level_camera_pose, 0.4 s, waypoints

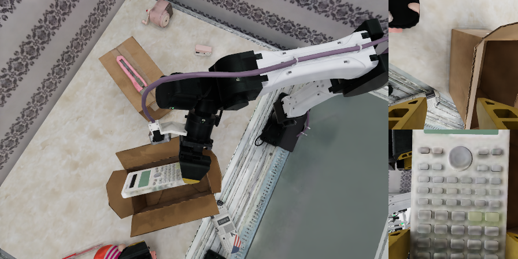R -25 482 13, -25 52 -81, -9 82 56, 77. L -120 510 -181, -13 94 30, -29 -33 90, 41. Camera 767, -2 98 21, 100 2 0
R494620253475552419491582556077 L470628205487594530471467590041

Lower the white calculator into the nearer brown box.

R493621251478550416488584553036 L475618214489592537468462587046
